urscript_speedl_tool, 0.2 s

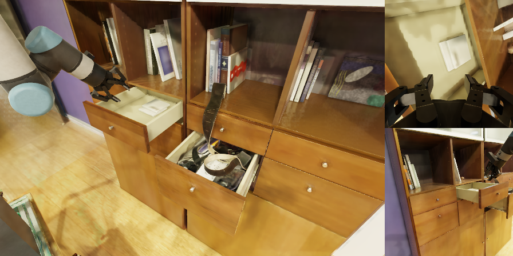R -273 310 677, 42 75 51, 65 -64 40, 50. Camera 708, 1 57 82, 100 -1 0

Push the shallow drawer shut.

speedl(in_tool([-0.017, -0.041, -0.145, 0.00, -0.16, 0.64]), a=5)
rq_move(106)
